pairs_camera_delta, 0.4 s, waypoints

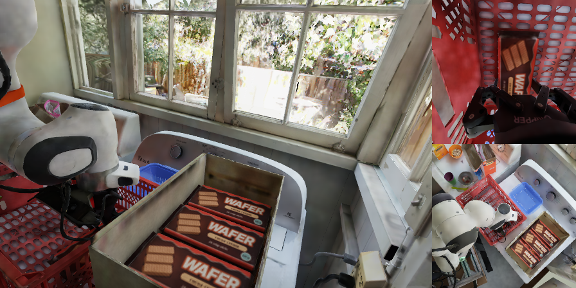R -287 242 551, -11 92 38, -87 -27 41, 88. Camera 482, 11 -92 -38

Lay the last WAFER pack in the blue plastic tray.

position x=+0 y=+1 z=+1 rotation rx=+0.5 ry=+0.1 rz=-0.2 grip=-40
